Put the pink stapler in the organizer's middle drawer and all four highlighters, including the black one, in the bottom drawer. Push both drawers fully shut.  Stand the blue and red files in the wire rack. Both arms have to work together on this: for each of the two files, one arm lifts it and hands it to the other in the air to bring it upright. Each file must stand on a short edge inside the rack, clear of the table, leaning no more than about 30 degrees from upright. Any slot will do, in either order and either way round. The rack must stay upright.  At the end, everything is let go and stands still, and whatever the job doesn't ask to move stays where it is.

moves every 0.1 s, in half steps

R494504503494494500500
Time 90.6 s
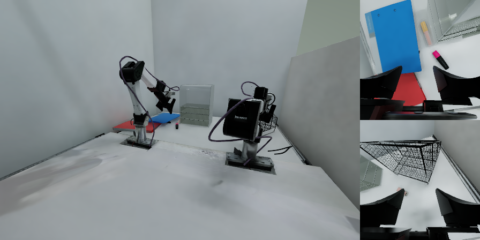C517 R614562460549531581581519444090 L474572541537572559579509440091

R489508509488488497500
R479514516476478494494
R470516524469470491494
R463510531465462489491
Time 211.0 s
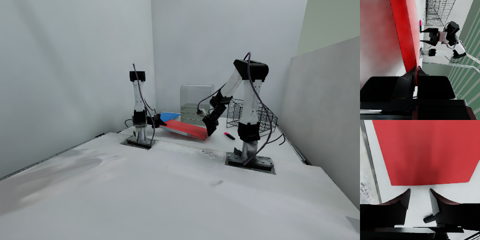C517 R547592473449585515531501595054 L478584486598518498517402498002

R529404494495506512500
R521430490493504509500
R511432485489508515506
R503428484484512523506
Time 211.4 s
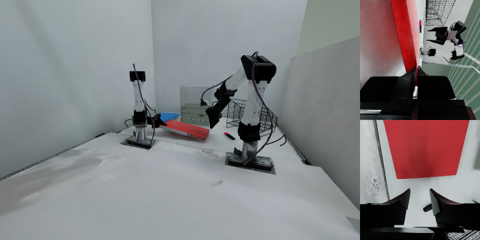C517 R550581473446582518534502594055 L478584486598518498518402499002

R501422488484516525505
R499408494485520531500
R493404491483522535500
R493416489481520533500
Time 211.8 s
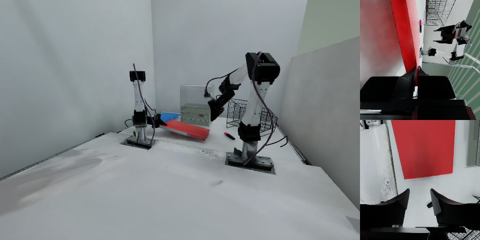C517 R550567473437575520543512590059 L478584486598518498518402499002

R493412491481522535506 L500492496
R491408489481522537506 L502484494500500498499
R491414489481520535500 L505480492
R491398491481522539500 L509458487
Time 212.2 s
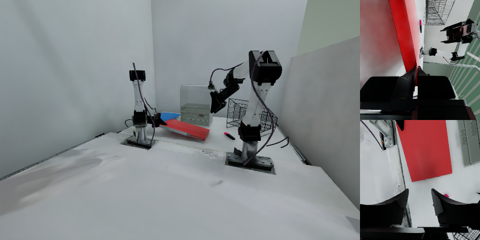C517 R550555473429566523549524584065 L478583486598519497519402495002

R491388493480526543500 L514436479494498496499
R493374493478528546505 L516412475492498497499
R493364491478530548505 L518398475486496499499
R491358489476530550507 L520390478480494498499
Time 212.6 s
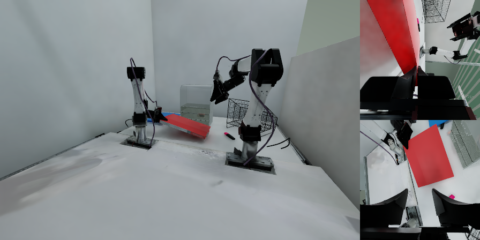C517 R550540473422555530555536576069 L479574484598522497521403487002

R493358487474530552500 L520386476476494498499
R495358488473530554505 L524378480474496496499
R499356488473528554500 L525368486474498496499
R501352488473528554505 L531356491477502492499
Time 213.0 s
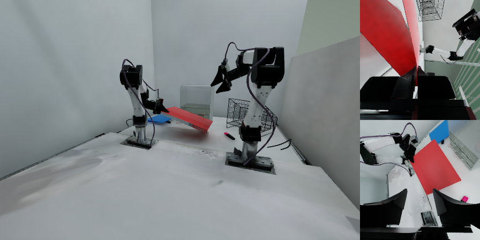C517 R550517472417538540555557561074 L483557480596526495525404486002

R505348490475528554500 L535348491479506490499
R507344491475528554505 L539342493479508488499
R511340493478526552500 L540338497481512488499
R515334493480526552505 L542336505487510485499
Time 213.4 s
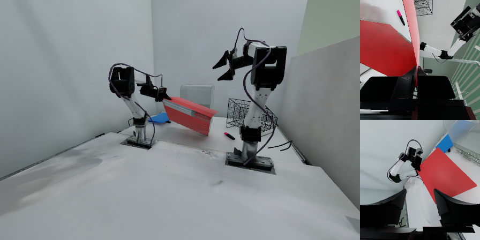C517 R552495470416522550547575546079 L488536476596525488524404487002

R521332494480524551500 L543336510493510485499
R525332492480524551506 L545340518497506484499
R525330492480524551500 L546338526499502482499
R527330490480524551505 L549338538506494480499
